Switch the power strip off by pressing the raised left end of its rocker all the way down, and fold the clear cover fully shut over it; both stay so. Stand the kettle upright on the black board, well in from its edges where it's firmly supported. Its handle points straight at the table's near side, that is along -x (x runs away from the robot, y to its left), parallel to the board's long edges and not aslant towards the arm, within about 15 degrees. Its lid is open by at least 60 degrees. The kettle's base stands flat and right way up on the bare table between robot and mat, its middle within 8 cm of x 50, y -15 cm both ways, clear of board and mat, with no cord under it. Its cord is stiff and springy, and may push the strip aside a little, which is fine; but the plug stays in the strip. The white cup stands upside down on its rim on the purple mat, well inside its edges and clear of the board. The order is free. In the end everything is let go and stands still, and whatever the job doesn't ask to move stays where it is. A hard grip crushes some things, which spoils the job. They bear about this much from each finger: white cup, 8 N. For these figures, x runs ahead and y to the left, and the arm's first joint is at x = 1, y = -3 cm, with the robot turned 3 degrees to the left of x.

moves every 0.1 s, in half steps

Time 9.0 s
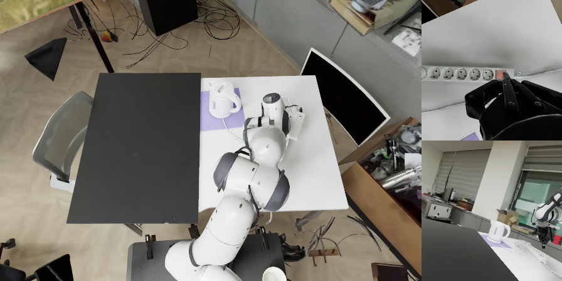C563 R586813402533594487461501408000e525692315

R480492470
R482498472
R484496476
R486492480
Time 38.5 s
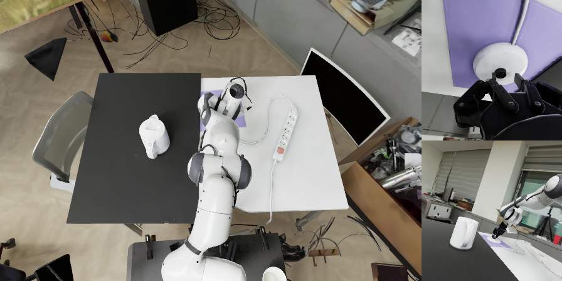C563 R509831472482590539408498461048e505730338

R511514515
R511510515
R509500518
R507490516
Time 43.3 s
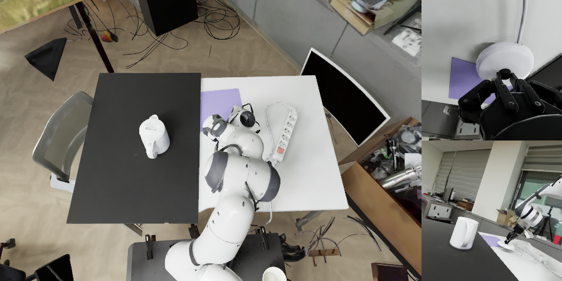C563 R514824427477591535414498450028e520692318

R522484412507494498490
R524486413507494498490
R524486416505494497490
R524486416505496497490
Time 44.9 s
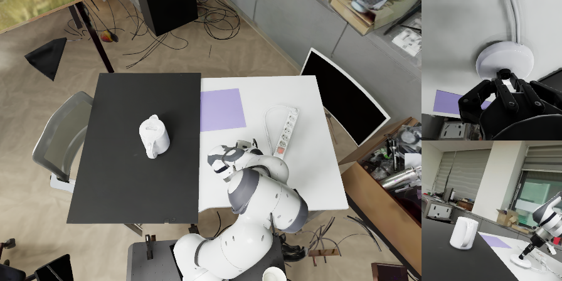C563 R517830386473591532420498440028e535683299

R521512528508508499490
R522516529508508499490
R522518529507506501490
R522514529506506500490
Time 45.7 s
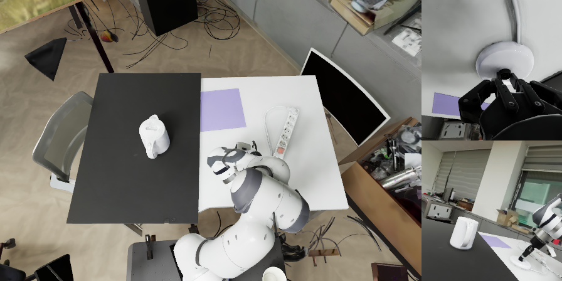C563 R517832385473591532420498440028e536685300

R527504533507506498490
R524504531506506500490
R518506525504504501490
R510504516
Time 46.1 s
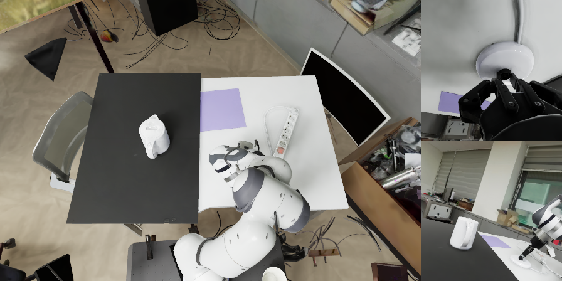C563 R520832389474590535419499442028e538686301

R504502508
hold
hold
hold
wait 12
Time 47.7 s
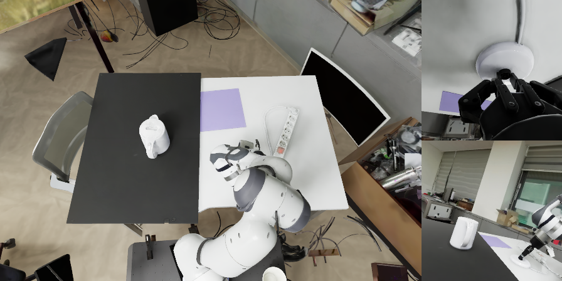C563 R520833390474590536419500442028e538687301

R497500497500500500525
R498500499500500500525
R498500499500500500525
R500500497498502499516
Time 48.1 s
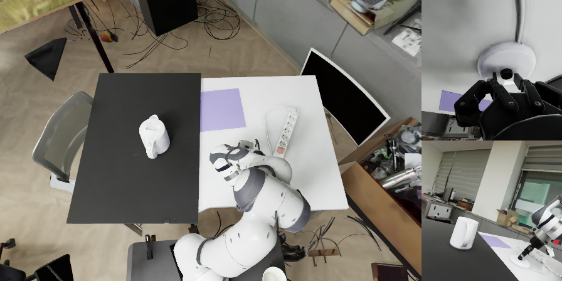C563 R520832390474590536419500442049e538687301

R500500497498502499507
R501500498
hold
hold
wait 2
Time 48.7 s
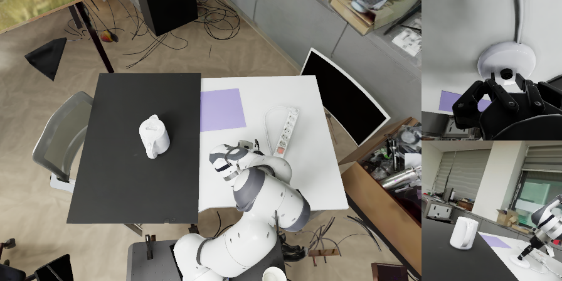C563 R519832390474590536419500442052e538687301

R504500498
R504500498
R508470494
R510442488
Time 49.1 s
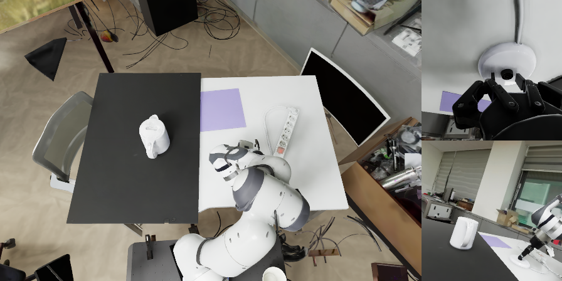C563 R520832390475590536418500443052e536686301

R514420478493504496537
R512410463485506496537
R517410449472512490533
R519414440463516485524
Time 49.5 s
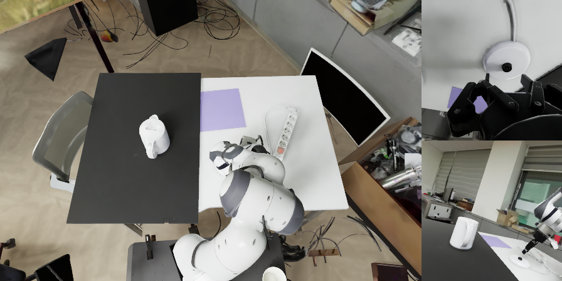C563 R524822387480593531415499447078e527676296

R523416436456520481515
R521416434454520480506
R526422428454522480500
R534434422453524481500
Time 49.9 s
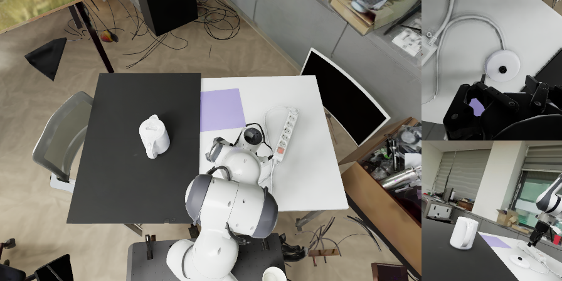C563 R526809381492599514410498457089e509666291

R544446414452526483500
R551454415450528484500
R557462414453528487500
R561468412454528490500
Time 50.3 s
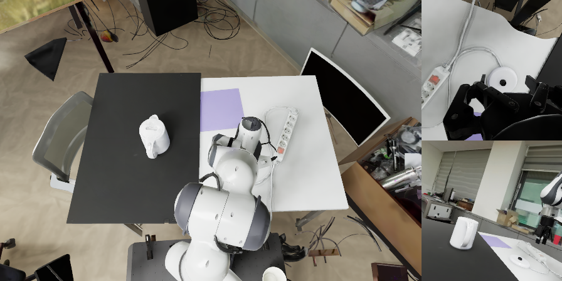C563 R532801369499600493404497472089e504663285

R551480430464520493500
R552488429467520496500
R554492423469522497500
R556494421469522497500
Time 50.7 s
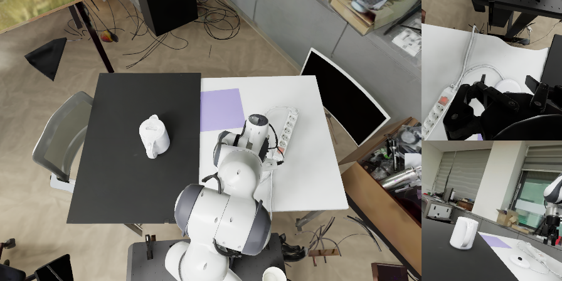C563 R538798360499598480401496485089e504662283

R561492415467522499500
R563490412466524500500
R564490415469524500500
R565490414467524501500
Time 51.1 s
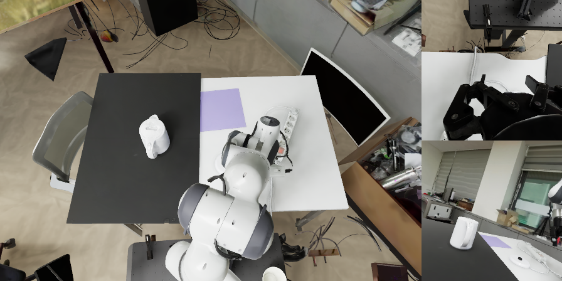C563 R545796348495595468400494499089e506662283

R565490411466524500500
R564492415467524501500
R564494415467524501500
R565496414465526502500
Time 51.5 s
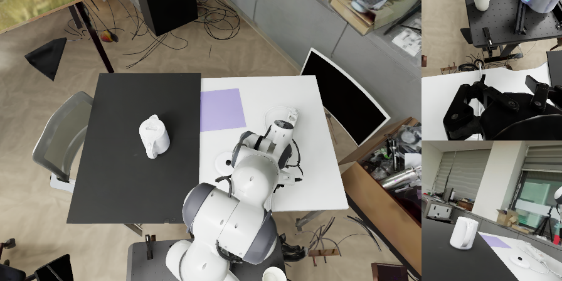C563 R552793337489590459401494514089e508662282

R564498418466524503500
R565502416463524503500
R566504412462524505500
R560506422465522504500
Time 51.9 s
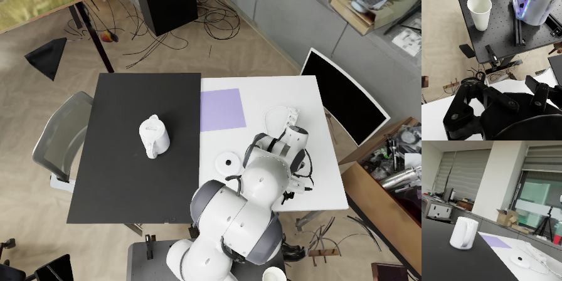C563 R559792325482584449404496528089e512664283

R560510420464522509500
R561512415460524511500
R552512429465520510500
R553520424463522513500
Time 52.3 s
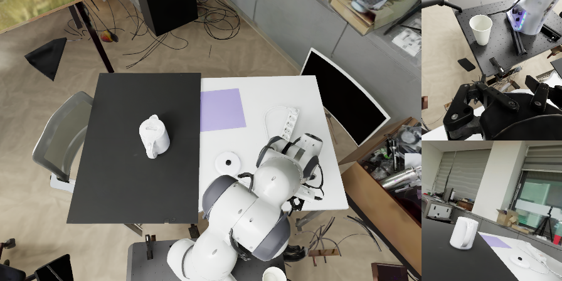C563 R565792315472576442408497540089e518667286

R553524419457522516500
R544520435464516514500
R546526436465516517500
R540526440465516517500
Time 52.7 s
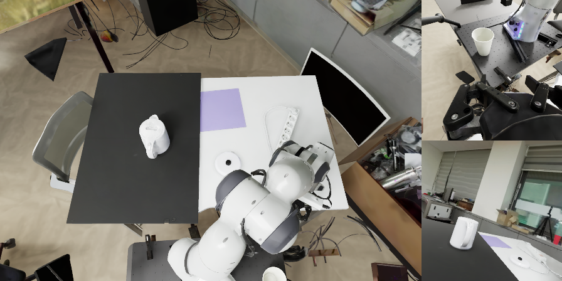C563 R569794306461566436413497549089e525672291

R539524438465516517500
R534520453473512514500
R530518458476510513500
R527514462477508512500
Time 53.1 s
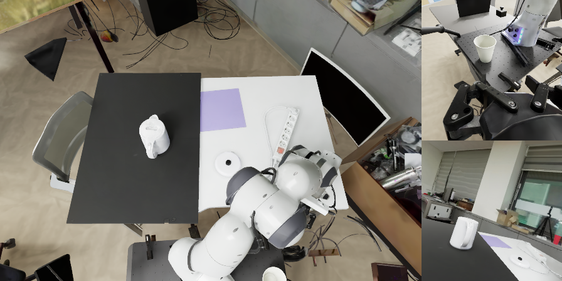C563 R572797300454558433417498556089e531678295

R525512464478508513500
R523512467480508512500
R523514467480508512500
R520514467483506511500
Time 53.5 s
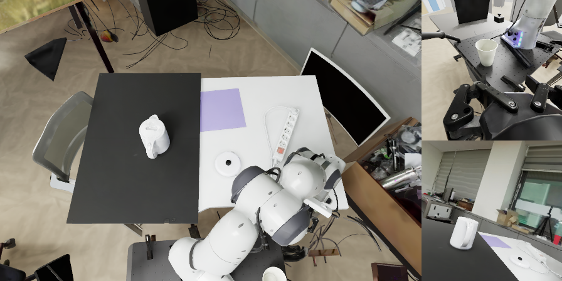C563 R574797297450552431419499559089e535681297

R519512469483506511500
R519512469483506511500
R516510474485504511500
R515508479487504510500
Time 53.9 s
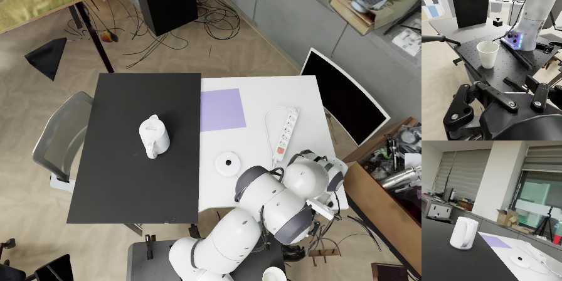C563 R575798295447549431421500561089e537684298

R511506483491502508500
R510506485491502508500
R509504484492502506500
R509504484492502506500
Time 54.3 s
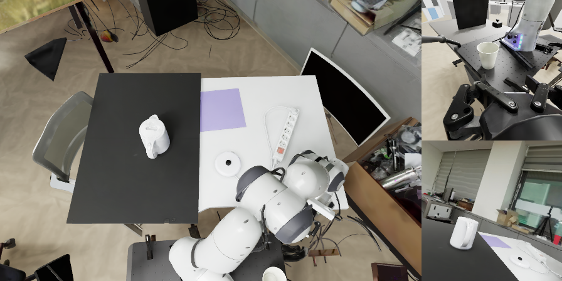C563 R575798294446547430421500561089e538685298

R507506485492500506500
R506506490493500505500
R504504495
hold
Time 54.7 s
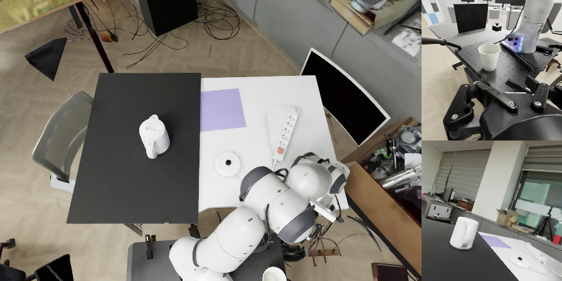C563 R576800293444543429422500562089e541688299

R500498503
R500496503
R499496502
R498496499
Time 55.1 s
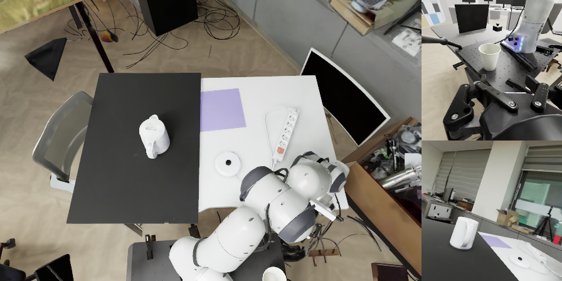C563 R576799293444543429421500562089e541688299

R497496497
R497496497
R497496497
R497496497
R497496497
R497498497
R497498497
R497500497
R497500497
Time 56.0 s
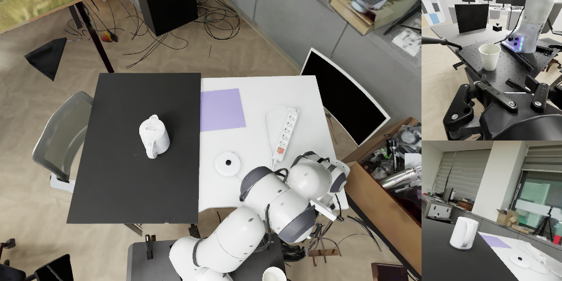C563 R576799293444543429421500562089e541688299

R497502497
hold
hold
hold
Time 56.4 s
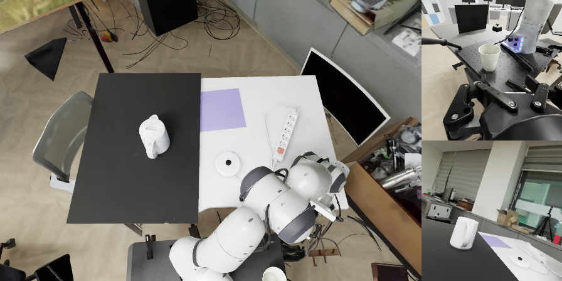C563 R576799293444543429421500562089e541688299

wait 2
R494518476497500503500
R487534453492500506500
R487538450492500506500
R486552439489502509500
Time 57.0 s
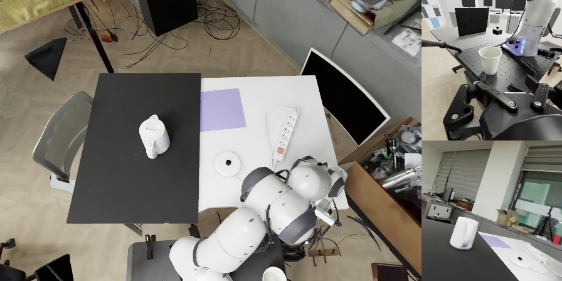C563 R573801287443539428422500562089e542688299

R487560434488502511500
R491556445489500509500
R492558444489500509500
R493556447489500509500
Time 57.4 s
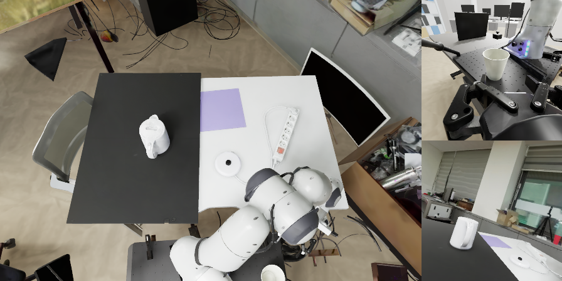C563 R570806279440531427423500563089e545692299

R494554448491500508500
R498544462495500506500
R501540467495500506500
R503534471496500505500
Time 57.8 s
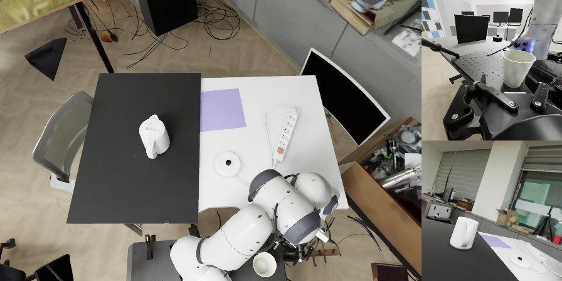C563 R568811273438526426423500564089e547696300

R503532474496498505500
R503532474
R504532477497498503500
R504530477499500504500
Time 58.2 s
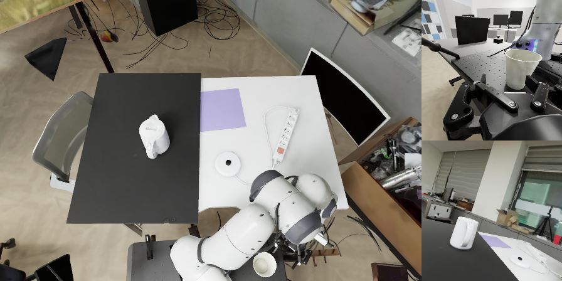C563 R567813270438523425423500564089e549698300

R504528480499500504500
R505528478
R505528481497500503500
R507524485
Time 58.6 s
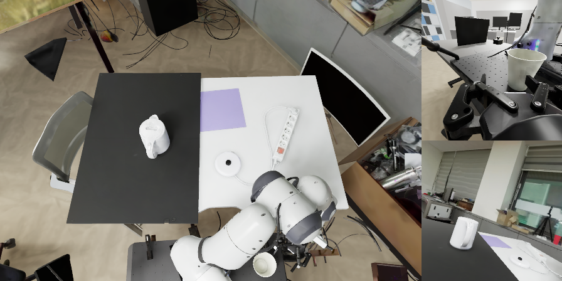C563 R567815267437521425424500565089e550700300

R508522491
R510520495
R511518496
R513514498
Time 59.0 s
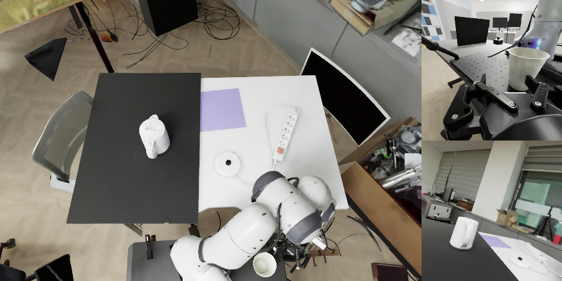C563 R567816266437521425424500565089e550701300

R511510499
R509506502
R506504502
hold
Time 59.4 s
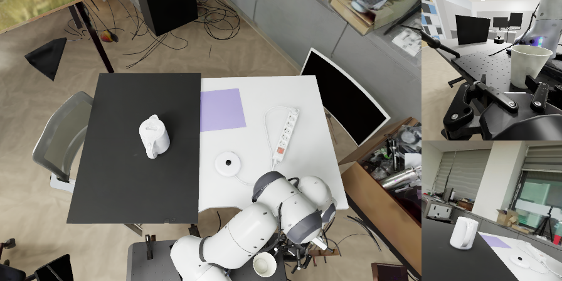C563 R568817266437521425423500564089e551702301

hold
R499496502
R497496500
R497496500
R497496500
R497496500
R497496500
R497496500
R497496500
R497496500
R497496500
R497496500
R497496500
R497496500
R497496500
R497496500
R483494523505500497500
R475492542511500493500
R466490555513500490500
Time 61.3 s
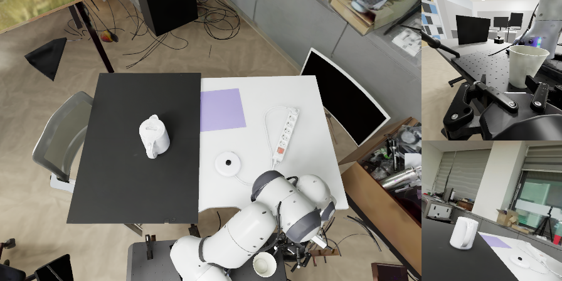C563 R567817269438521425423499564089e550701302

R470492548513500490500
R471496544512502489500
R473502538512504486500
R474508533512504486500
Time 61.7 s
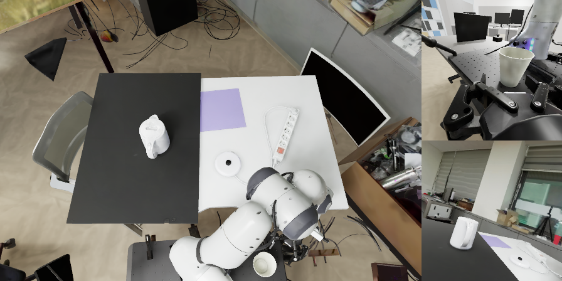C563 R564814275439526425422498563089e546697302

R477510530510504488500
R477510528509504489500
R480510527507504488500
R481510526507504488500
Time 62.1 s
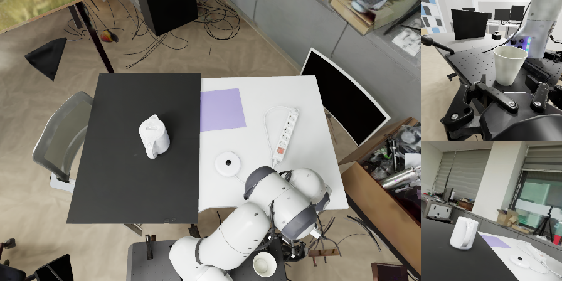C563 R562814278440529426422498562089e544695302

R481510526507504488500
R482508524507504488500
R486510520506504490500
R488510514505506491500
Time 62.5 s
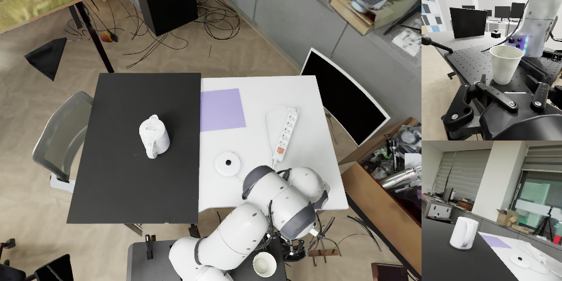C563 R561813280440531426422498562089e543693302

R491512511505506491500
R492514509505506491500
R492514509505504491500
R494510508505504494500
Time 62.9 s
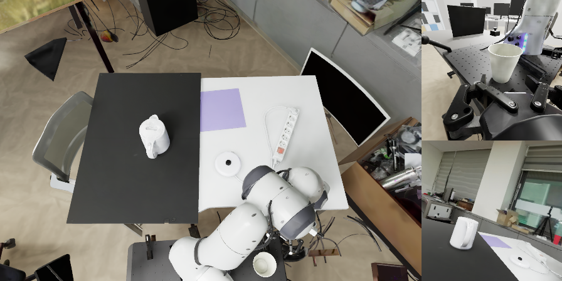C563 R561814280440533427422500563089e543692302

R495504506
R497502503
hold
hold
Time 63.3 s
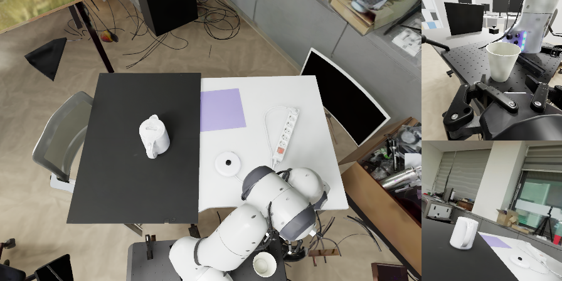C563 R560815281440535428423500564089e543691301

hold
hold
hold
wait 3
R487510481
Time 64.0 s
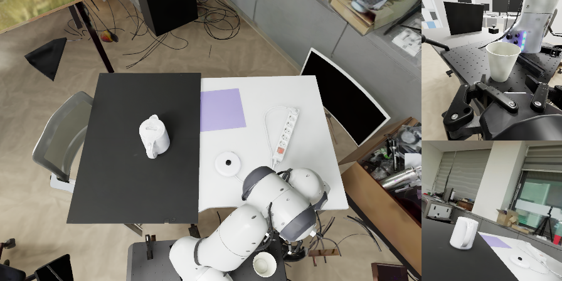C563 R560815281440535428423499564089e543691300

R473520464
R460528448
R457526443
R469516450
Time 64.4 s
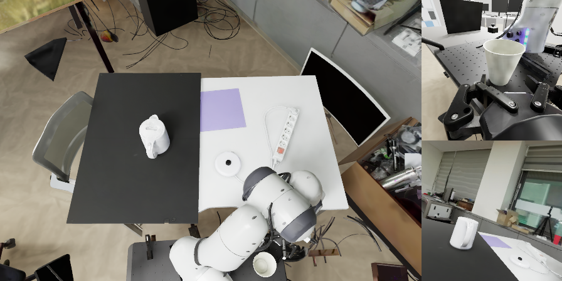C563 R554819275439534429424499565089e543691300

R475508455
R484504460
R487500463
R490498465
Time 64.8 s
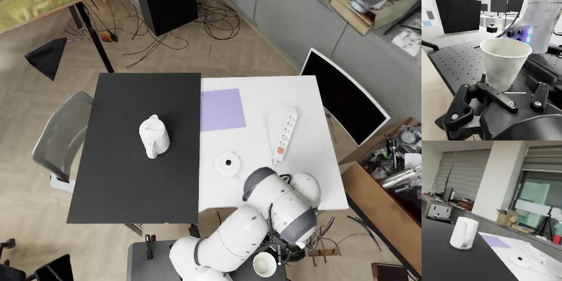C563 R549822271438534429424498565089e543691299

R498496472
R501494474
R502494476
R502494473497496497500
